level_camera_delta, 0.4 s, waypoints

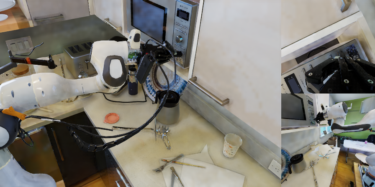R 152 436 835, 96 15 25, -24 89 38, 1. Camera 1032, 0 60 80, 100 0 0

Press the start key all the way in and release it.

R507501503500500500501
